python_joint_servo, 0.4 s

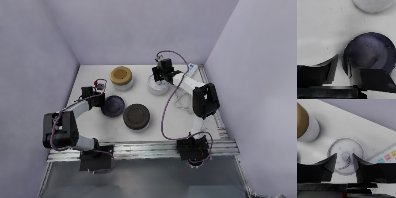R joints 20 107 79 -10 0 0, 483 -128 135, 75 27 -61, 34 -94 1, 56. L joints 3 86 40 -6 10 14, 341 301 37, 62 -15 -77, -25 -97 -1, 34. Camera -135 6 857, 51 -5 -86, -8 -100 2
right.servo_j([0.357, 1.872, 1.382, -0.167, 0.005, 0.000])
right.gripper.move(0.056)
left.servo_j([0.058, 1.505, 0.703, -0.102, 0.177, 0.250])
left.gripper.move(0.034)

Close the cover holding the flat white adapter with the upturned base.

left.servo_j([0.058, 1.505, 0.703, -0.102, 0.177, 0.242])
left.gripper.move(0.000)
